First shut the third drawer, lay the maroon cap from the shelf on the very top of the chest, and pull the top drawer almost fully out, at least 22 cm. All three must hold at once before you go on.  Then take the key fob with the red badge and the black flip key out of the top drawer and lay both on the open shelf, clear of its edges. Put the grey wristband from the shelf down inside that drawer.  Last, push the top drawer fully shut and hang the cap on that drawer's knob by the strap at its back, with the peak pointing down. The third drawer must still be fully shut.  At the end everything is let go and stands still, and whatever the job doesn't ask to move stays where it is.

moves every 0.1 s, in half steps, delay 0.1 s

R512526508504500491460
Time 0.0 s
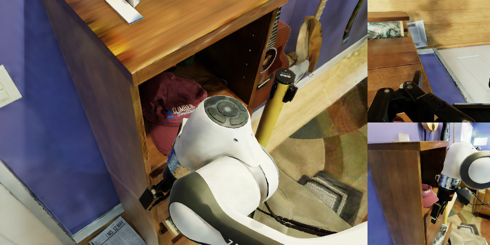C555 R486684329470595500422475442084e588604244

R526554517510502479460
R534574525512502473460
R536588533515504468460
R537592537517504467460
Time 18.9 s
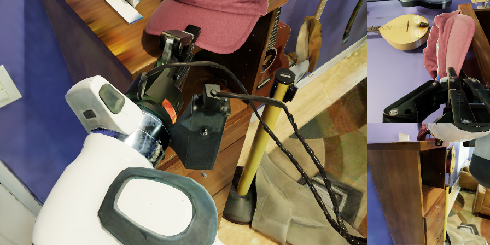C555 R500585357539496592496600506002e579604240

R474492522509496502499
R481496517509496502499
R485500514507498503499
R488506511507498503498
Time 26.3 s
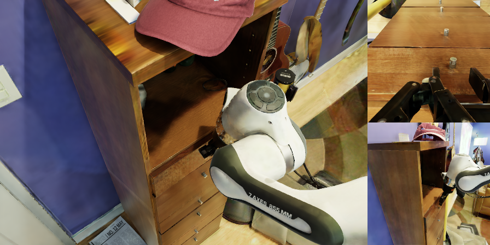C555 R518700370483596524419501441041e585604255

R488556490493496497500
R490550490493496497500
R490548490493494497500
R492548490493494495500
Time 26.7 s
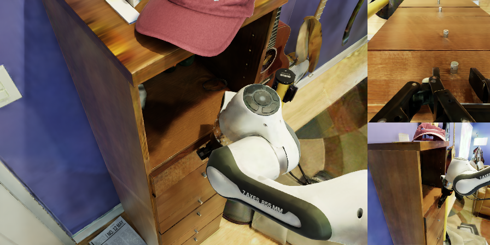C555 R517704370483596524419500441041e584604257

R492548490493496495500
R492548490495496495500
R490546490495496495500
R492540490495496495500
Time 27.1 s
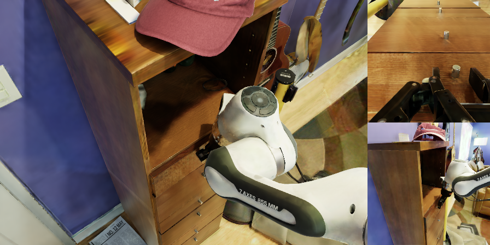C555 R517706371483596523419500441041e582604259

R493534487495496497500
R493530487495496497500
R495528485495496497500
R495528485493496495500
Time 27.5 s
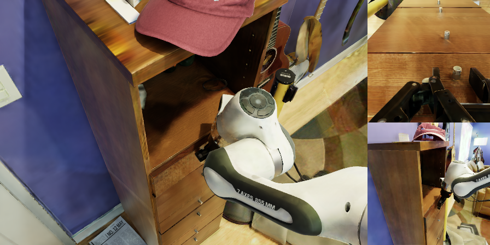C555 R516707371483596523419500441041e582605260

R495528485493496495500
R495526487495496497500
R497518488
R501508494
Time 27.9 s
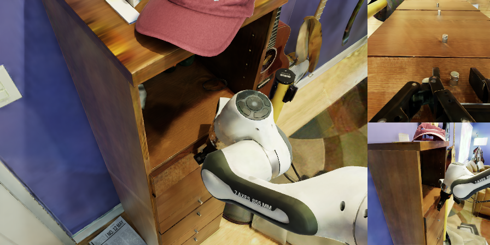C555 R515711370484596521420500440041e581605261

hold
R502496500
R502496500
R500496498
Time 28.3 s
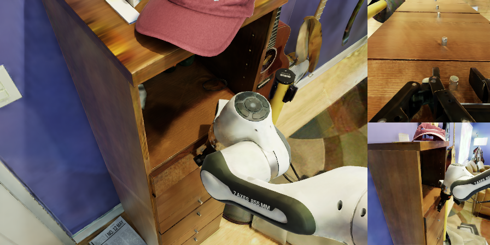C555 R516711370484597521420500440041e581605261

R500496498
R500496498
R500496498
R500496498
R500496498
R500496498
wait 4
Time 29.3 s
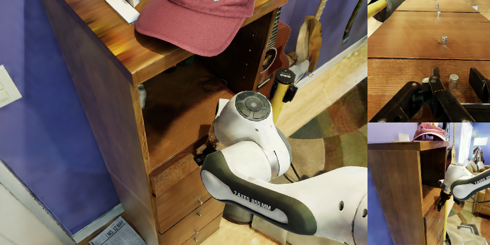C555 R516711370484596521420500439041e581605261

hold
R502502498498500498460
R502502498498500498460
R502502498498500498462
R500500500500500500472
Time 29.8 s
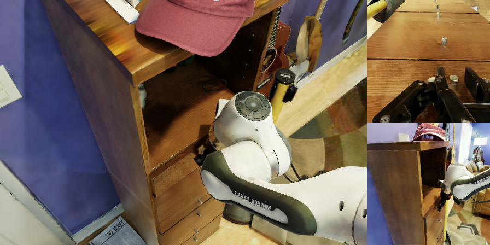C555 R516711369484597520420500439016e581605261

R500500500500500500481
R500498502500500500489
R500498502500500500489
R500498502500500500489
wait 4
R515498482
R531498462
R548498438
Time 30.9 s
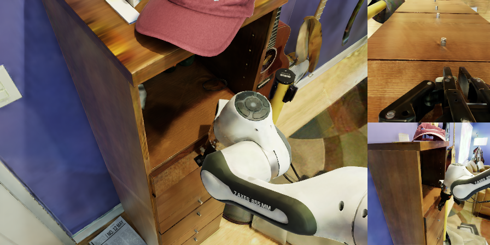C555 R516711369484597520420500439012e582604259

R564498418
R570498411
R575498405
R577498403
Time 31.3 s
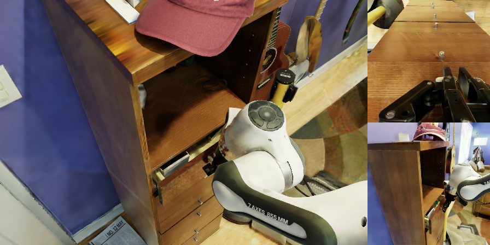C555 R523711360484597519420498440012e588604252

R574498408
R573498406
R573498406
R570498411
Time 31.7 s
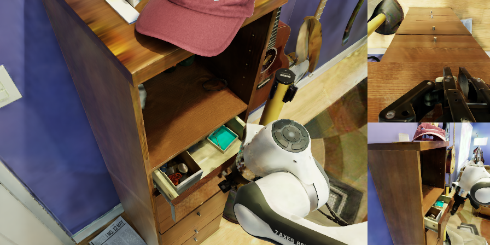C555 R533711347483597518420498440012e598605239

R572498408
R572498408
R567498415505500497490
R560498421505500497490
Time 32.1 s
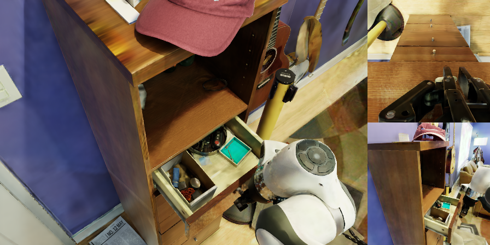C555 R540711337483597518420497440012e605608228

R555498432505500497490
R547496442505500497490
R537496453506500499490
R531496462506500499490
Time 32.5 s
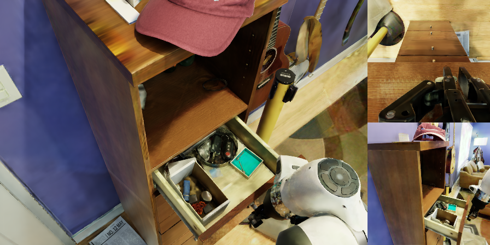C555 R547711328483597518420497440012e612614216

R524496470506500499490
R521496475506500499490
R518496480505500497490
R516496480505500497490
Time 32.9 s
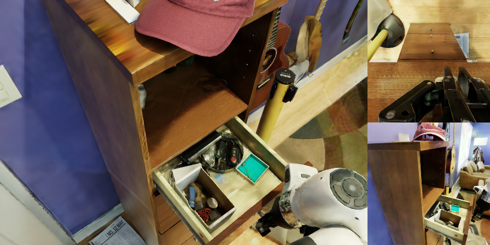C555 R549711325483597518420497440012e614617211

R516496482505500497490
R513496485505500497490
R510496488505500497490
R506496492505500497490
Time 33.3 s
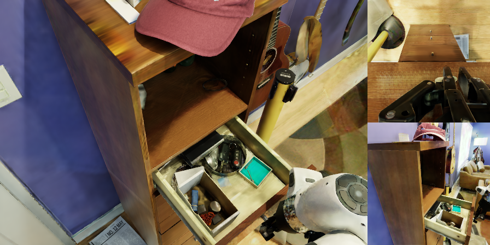C555 R551711323483597518420498440012e616620208

R505496497506500499490
R502496498506500499490
R502496500505498497490
R502496500505500497490
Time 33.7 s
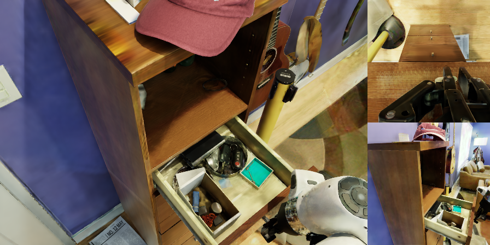C555 R552711322484597519420498440012e616621207

hold
R500496502
R498496502
R497496505
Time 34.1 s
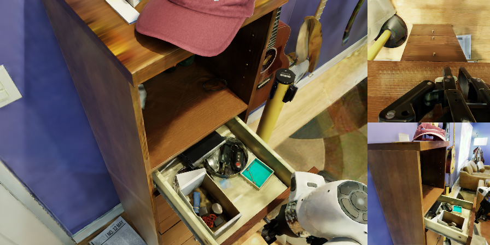C555 R552711322485597520421500439012e616622206

R497496505
R497496505
R497496505
R502450500500504502535
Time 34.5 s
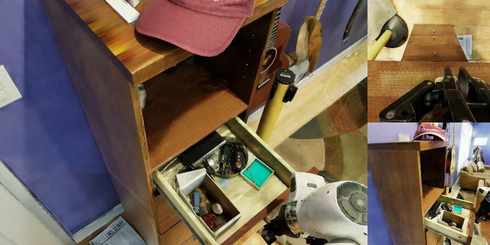C555 R552711322485597520420501439012e617623205

R507402494500508502535
R508354498500518502534
R509338496498526502525
R494386518496532501516
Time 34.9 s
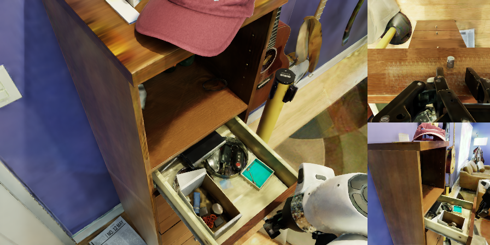C555 R552693322486596525416502446039e617625201

R479436544492536500508
R469480562489536498500
R460512579485534497500
R451528593485534497500
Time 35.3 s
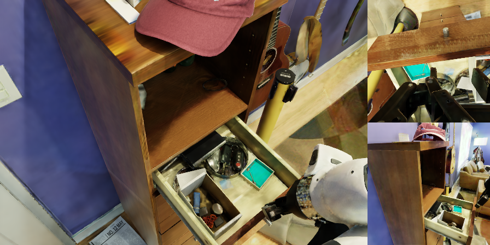C555 R548680328490595530407502463047e612622204

R445534604487534499500
R456536588487526499500
R458540589488526501500
R457540592490526500500
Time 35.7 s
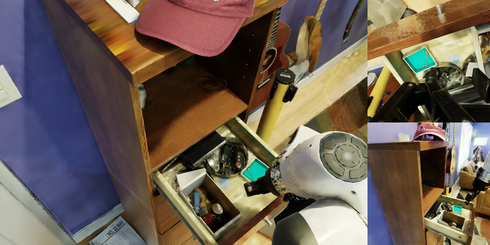C555 R541681339494595530403501477047e602613214

R454540598490530502500
R463540584490524500500
R466550587490524500500
R467560591492524500500
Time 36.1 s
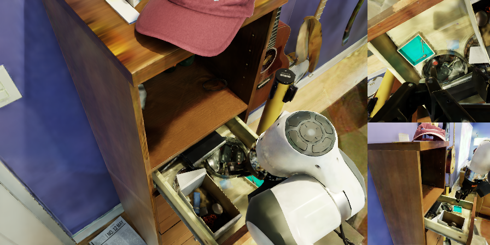C555 R535683347497595530401500488047e595608223

R468566595494526499500
R476564583494520499500
R482566576493516497500
R491564568493514497500
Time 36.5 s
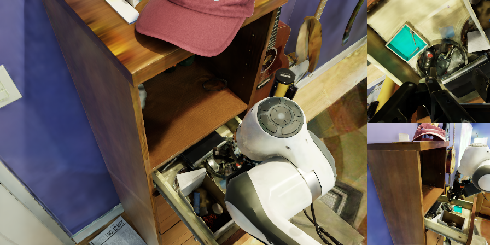C555 R529688357498596529400498500047e588605235

R495560561495512497500
R500558555495510497500
R503554549495508497500
R505550542495508497500
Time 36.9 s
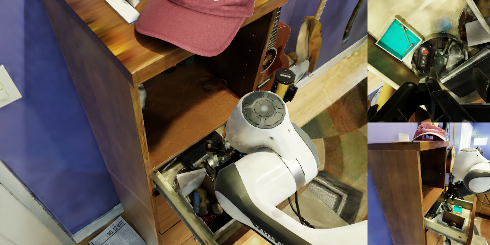C555 R527692362499596529400498504047e585604241

R507546539497506497500
R506544538497506497500
R508546535497504495500
R508546535495504495500
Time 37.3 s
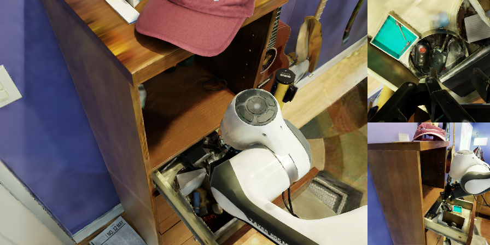C555 R526694364500596529400498507047e584604244

R509544531495504497500
R510540528
R513536524
R515534521
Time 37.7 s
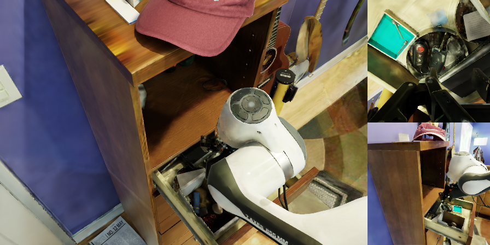C555 R525695366501596529400498508047e583604247

R517532519
R517532519
R514530517
R507522513
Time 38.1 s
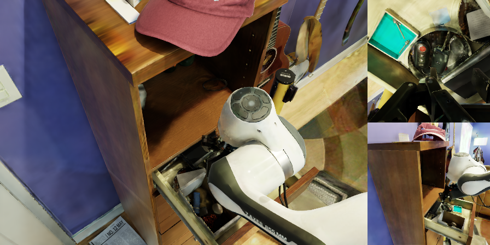C555 R527698367502596528400499509047e582604248

R502512508
hold
R500494498
R502492498
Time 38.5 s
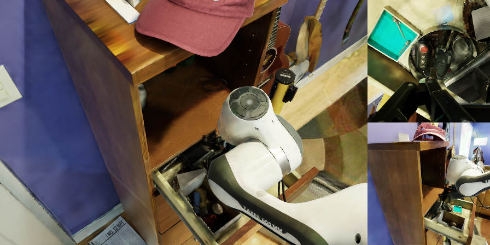C555 R527700369502596527400500509047e581604251

R503494495
R503496495
R505498495
R505498493
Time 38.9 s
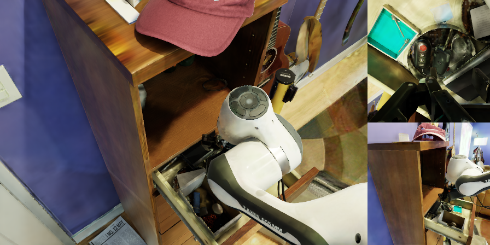C555 R526700369502596527400500509047e581604251

R505498493
R505498493
R505500493
R505500493
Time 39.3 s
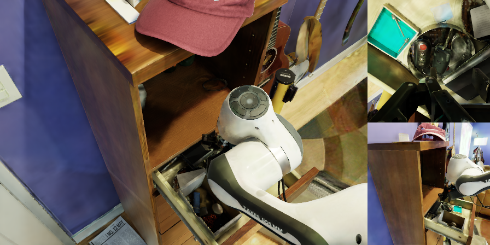C555 R526699369502596528400500509047e581604250

R505502493
R503502495
R503502495
hold
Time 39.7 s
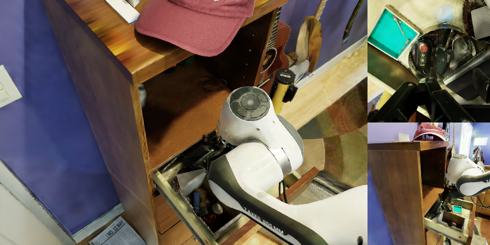C555 R527699368502596528400500509047e581604250

hold
hold
hold
hold
R502526508500504500488
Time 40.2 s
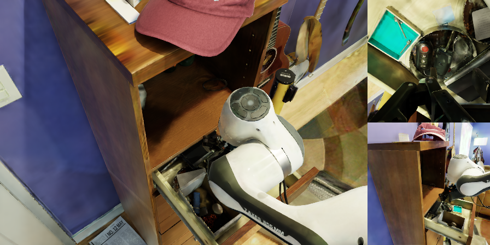C555 R527699368502596527400500509047e581604250

R503552514500508500488
R505576521500510500491
R501590531502514502500
R495586532502512502500
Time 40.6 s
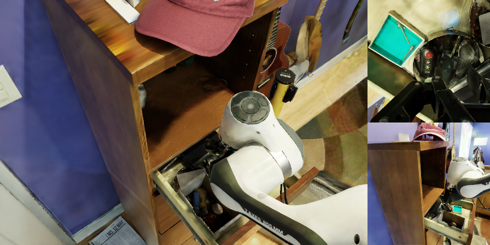C555 R530706368504597526401501512036e581604252

R490576527502508502500
R486562521504506501500
R486552520505504503500
R487536515505504503500
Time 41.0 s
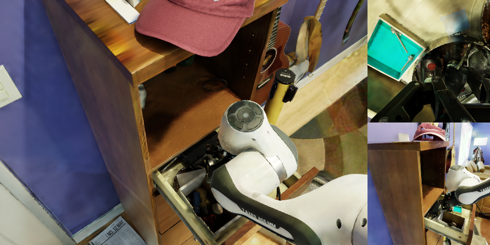C555 R530715370505597525401501514036e579604258

R489526513505504503500
R490520512
R490518510
R490518510504504501465
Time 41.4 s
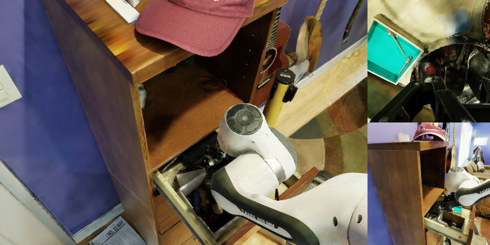C555 R530716370505597526401501514036e579605259

R490518510502504502465
R490518508502502502467
R492512508502500502477
R497508505500500500486
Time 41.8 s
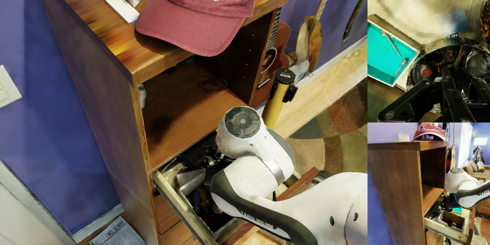C555 R529717371504596528401500515006e578605260

R498508502498500500495
R500508502
R500508502
R500508502
R500508500
R500508500
R500508500
R500508500
R498496492
R498484482
R497466478
R496450474
R495434468
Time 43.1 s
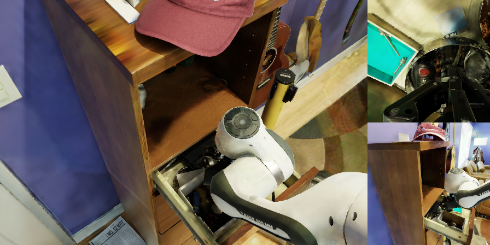C555 R528717371504596528401500515001e579605259

R495418466
R495424470
R496438472
R494456475
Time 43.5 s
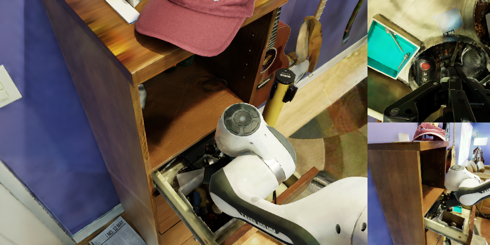C555 R528711370505596528401501516001e579604256

R495466477
R493472479
R493472479
R494472483
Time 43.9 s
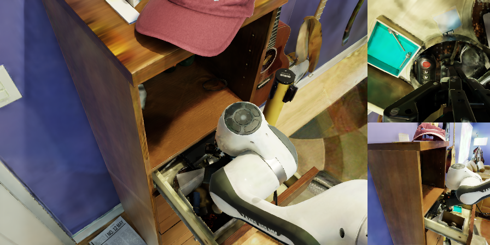C555 R528710368505596527401500516001e580604254

R497476488
R501486494
R504496499
R503504503
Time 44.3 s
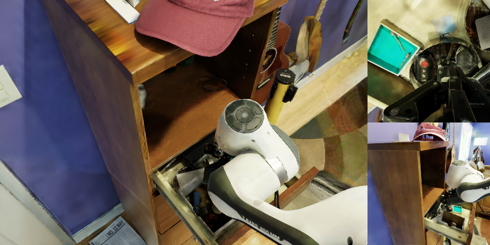C555 R528706367504596527401500515001e581604251

R503508503
R500508502
R498508500
R498508500
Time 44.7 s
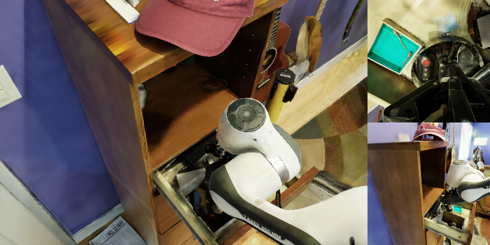C555 R528706367504596527401500515001e581604251

R498508502
R498506502
R498504502
R497500505
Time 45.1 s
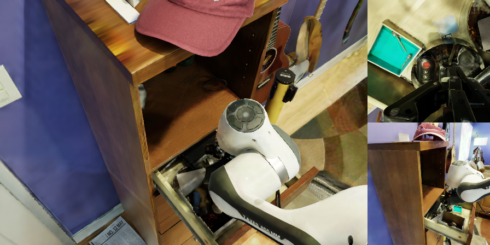C555 R528707366504596526401500515001e581604252

R497498505
R497498505
R497498505
R497498505502500500540
R499498504502500500540
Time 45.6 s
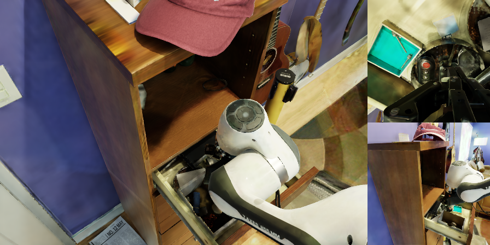C555 R528707366504596526401500515003e581604252

R498498502502502500540
R498498502502502500536
R500500502502502500527
R500500502500502500519
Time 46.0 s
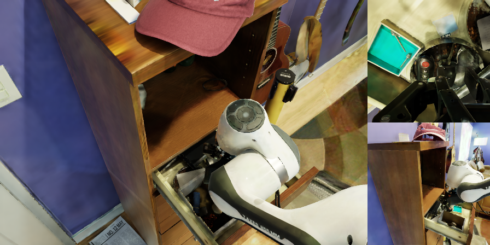C555 R528707367504596527401500515037e581604252

R500500502500502500510
hold
hold
hold
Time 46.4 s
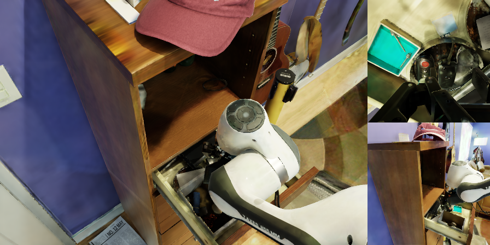C555 R528707367504596527401500516048e581604252

hold
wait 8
R504510507500498498490
R504522518500496498490
R504522518500496500491
